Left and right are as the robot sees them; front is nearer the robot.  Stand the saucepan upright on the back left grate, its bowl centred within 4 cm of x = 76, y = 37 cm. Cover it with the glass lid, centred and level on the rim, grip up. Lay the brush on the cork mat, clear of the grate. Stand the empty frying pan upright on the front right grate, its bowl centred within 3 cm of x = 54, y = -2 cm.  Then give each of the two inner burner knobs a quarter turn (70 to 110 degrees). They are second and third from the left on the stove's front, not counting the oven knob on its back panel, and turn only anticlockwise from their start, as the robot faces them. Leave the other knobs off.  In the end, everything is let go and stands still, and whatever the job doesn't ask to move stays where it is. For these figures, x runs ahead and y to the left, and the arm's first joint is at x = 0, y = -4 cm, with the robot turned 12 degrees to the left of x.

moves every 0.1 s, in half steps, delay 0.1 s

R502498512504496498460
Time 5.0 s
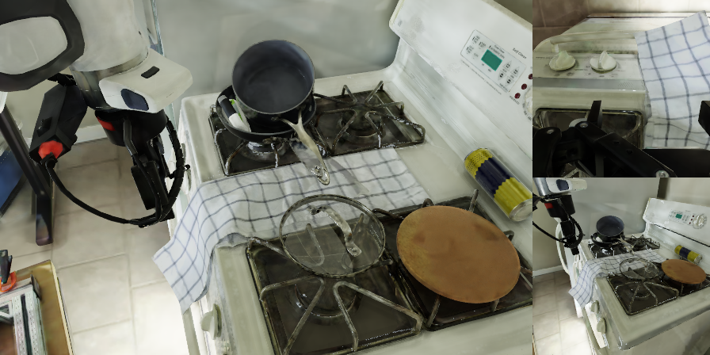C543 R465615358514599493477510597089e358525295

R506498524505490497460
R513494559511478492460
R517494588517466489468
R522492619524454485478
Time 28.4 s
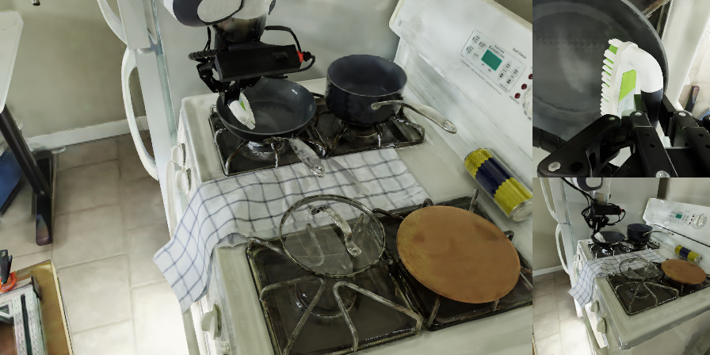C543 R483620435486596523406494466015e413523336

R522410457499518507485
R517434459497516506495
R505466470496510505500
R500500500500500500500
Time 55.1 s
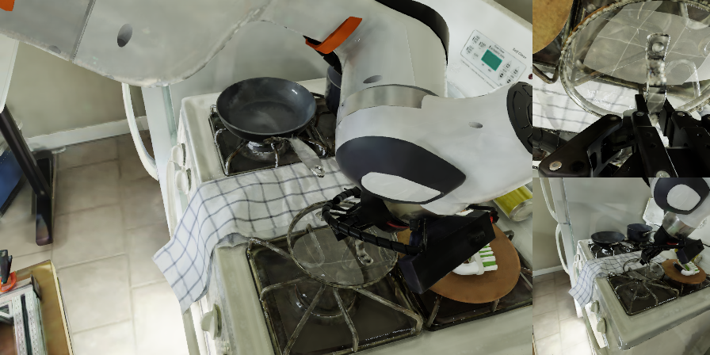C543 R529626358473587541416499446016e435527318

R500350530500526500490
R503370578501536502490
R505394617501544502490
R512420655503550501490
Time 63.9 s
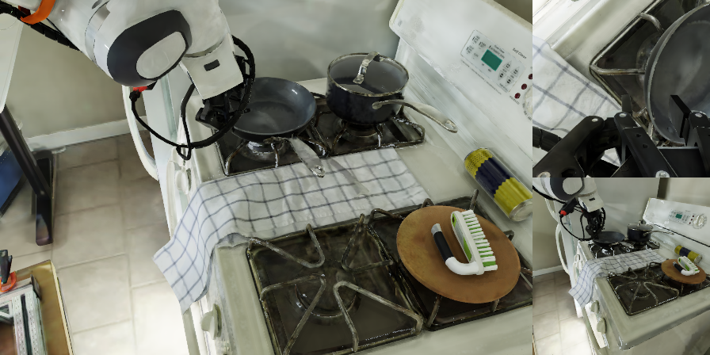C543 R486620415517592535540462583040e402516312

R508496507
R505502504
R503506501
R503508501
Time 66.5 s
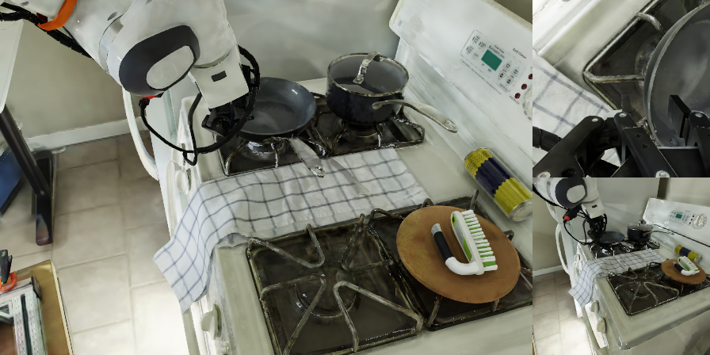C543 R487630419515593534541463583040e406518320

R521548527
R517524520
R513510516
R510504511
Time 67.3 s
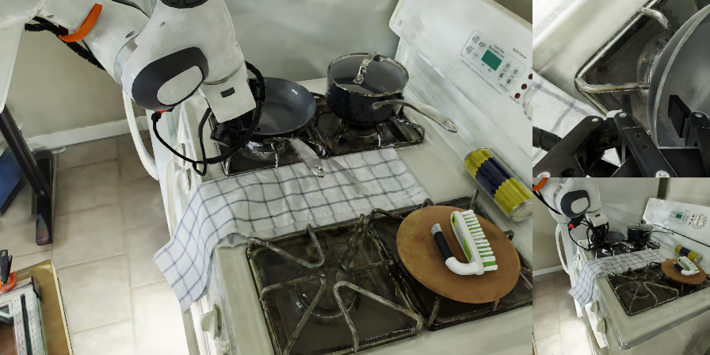C543 R489636422516593534541462583040e410519326

R503506505
R500504504
hold
hold
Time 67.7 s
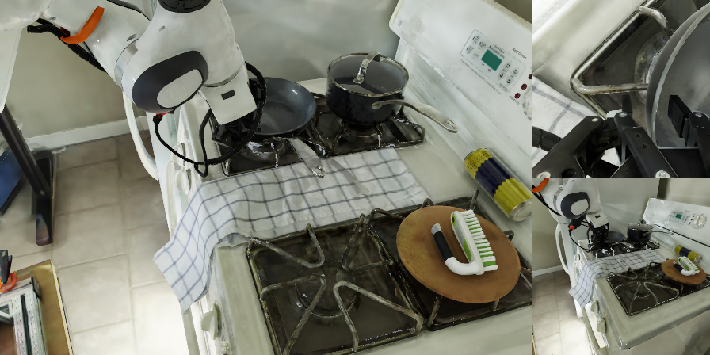C543 R489637423517592535540462583040e410519327

hold
hold
hold
hold
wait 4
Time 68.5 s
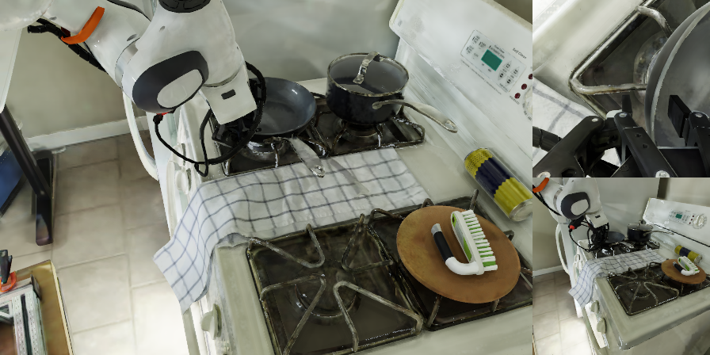C543 R490637423517592535541461583040e410520327

hold
R499500498500500500460
R499500498500500500460
R499500498500500500463
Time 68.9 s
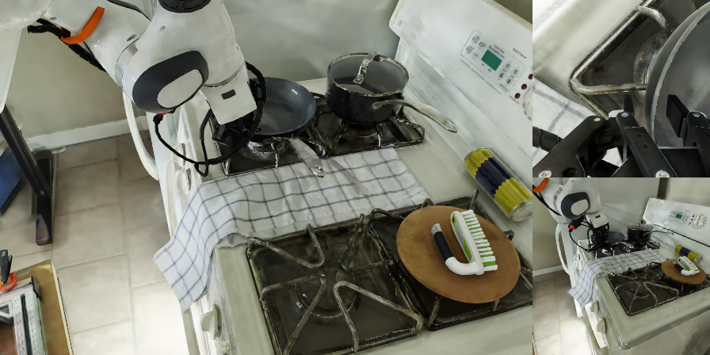C543 R490637423517592535541461583028e410520327

R499500498500500500472
R499500498500500500481
R499500498500500500491
R497498499500500500495
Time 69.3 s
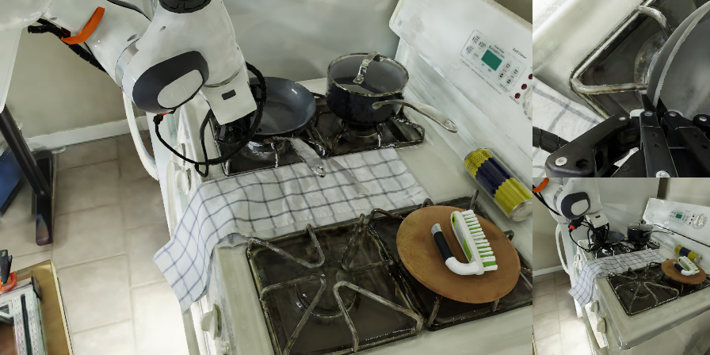C543 R490637423517592535541461583005e410520327

R497498499500500500495
R497498499500500500495
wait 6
R497494499
R497488499
R498470496
R499452494
R505434484
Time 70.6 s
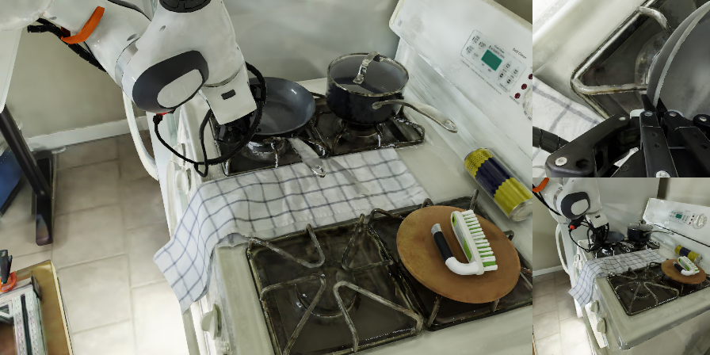C543 R489636422516593534540462583005e410519326

R513416477
R518418475
R518426475
R515446481
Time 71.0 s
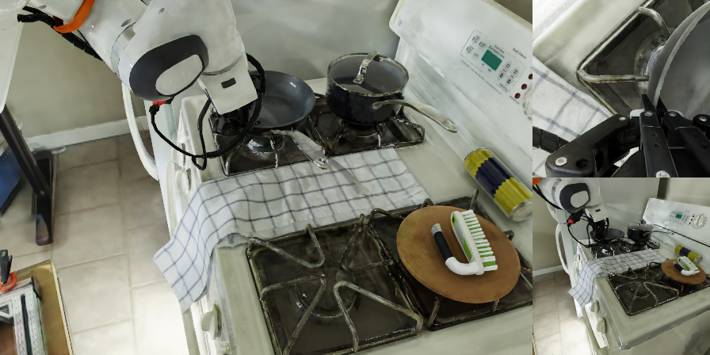C543 R489629419515593534540463584005e408518322

R512464489
R510474493
R509480495
R510480497
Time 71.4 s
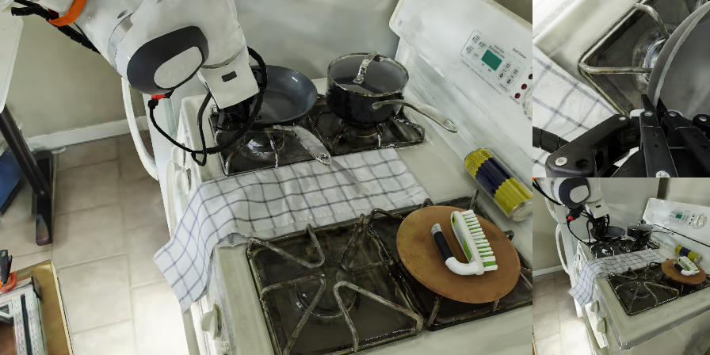C543 R489627418515593534540463584005e406517319

R510478497
R511478499
R508482498
R504488500
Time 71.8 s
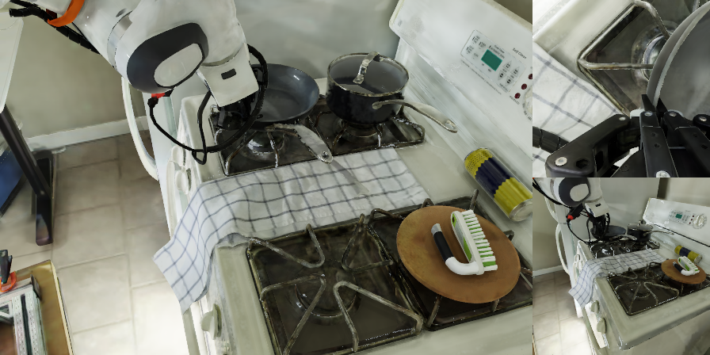C543 R491625418517592535540462583005e406517318

R501496502
R497502504
R497504504
R497504504
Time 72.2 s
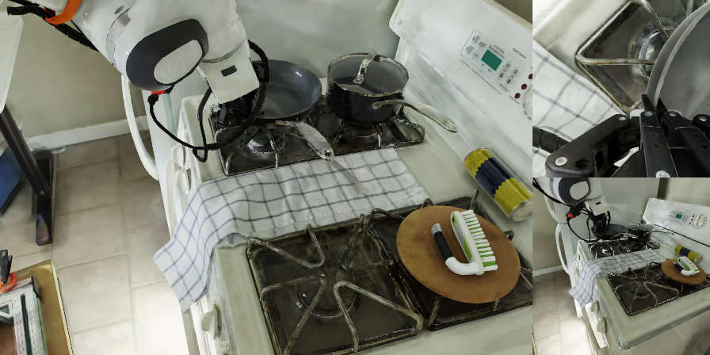C543 R491624417517592535541461583005e406517318

R499504503
R501504502
R503504501
R503504501
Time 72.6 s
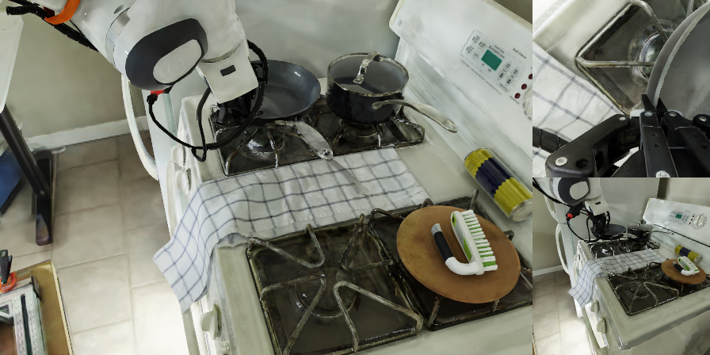C543 R491624418517592535541461583005e406517317

R505502488
R510502477500498500495
R518500445500494500495
R526496416500490500495
R535490378500484500495
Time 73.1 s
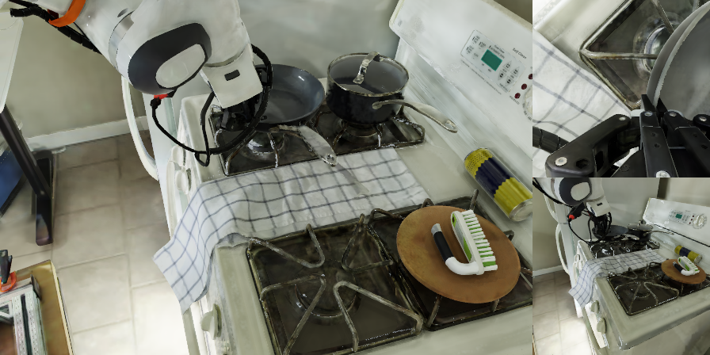C543 R494625412517593533540463584005e405517315

R539482351503482501495
R539478335505482502495
R535478330505480502495
R531482332507480501495
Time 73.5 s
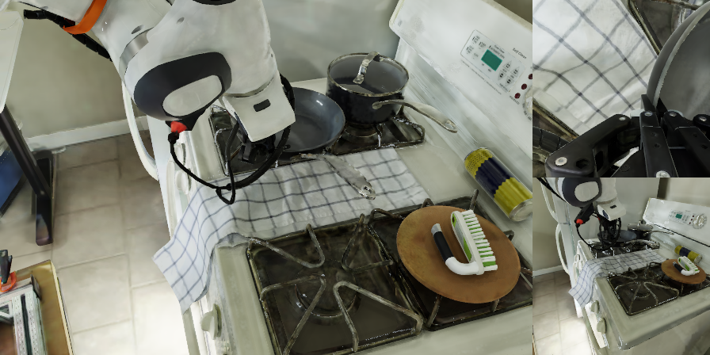C543 R503624388514594532535465587005e404516308

R528486338508482503495
R528490343508484503495
R529494345507486501495
R532498347509486500495
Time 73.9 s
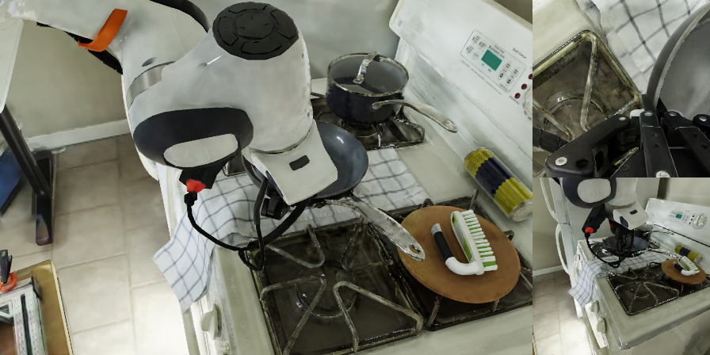C543 R510624361511594533530465589005e401517299

R533502349508486498495
R532508363508488498495
R534512376508490498495
R532520406506492499495
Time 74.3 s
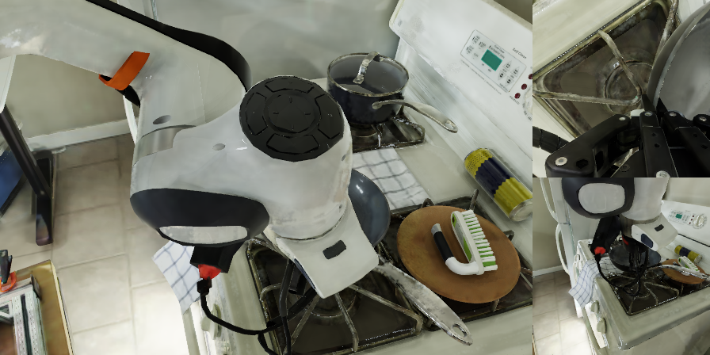C543 R514628336509594534526465590005e401517295

R531530427506492499495
R528538454504494500495
R525542471503494501495
R523536488
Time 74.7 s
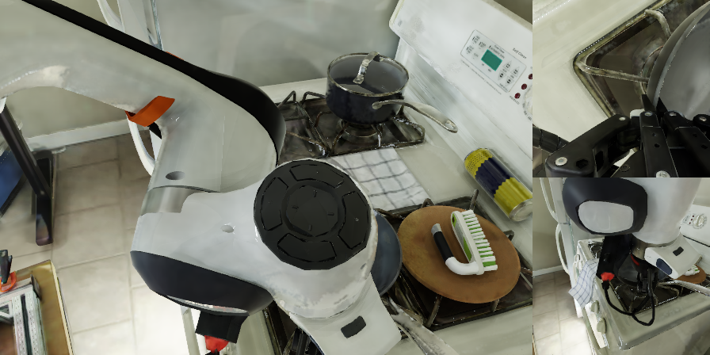C543 R515633325508593536525463590005e404517296

R522528500
R523516506
R521512505
R517510502
